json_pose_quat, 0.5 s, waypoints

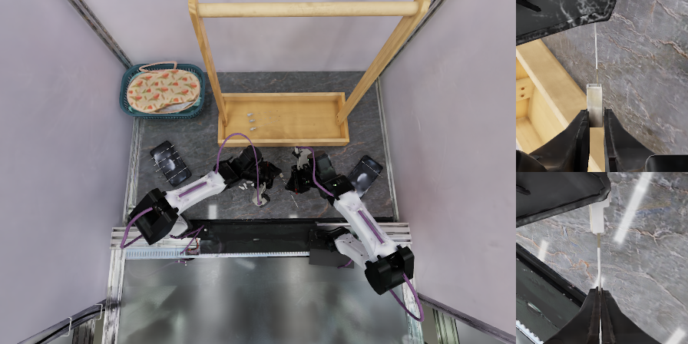R 197 -95 127, 17 62 -77, 43 -75 -51, 0. L 241 -54 127, -7 -84 -54, -33 53 -78, 8. Camera 47 10 1004, 21 2 -98, 9 -100 0
{"right": {"position": [0.197, -0.095, 0.127], "rotation": [0.305, -0.922, -0.181, -0.153], "gripper": 0.000}, "left": {"position": [0.241, -0.054, 0.127], "rotation": [0.112, 0.131, -0.868, 0.465], "gripper": 0.008}}

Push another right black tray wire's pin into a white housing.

{"right": {"position": [0.235, -0.080, 0.147], "rotation": [0.313, -0.907, -0.185, -0.210]}, "left": {"position": [0.209, -0.065, 0.133], "rotation": [0.172, 0.095, -0.860, 0.471], "gripper": 0.000}}
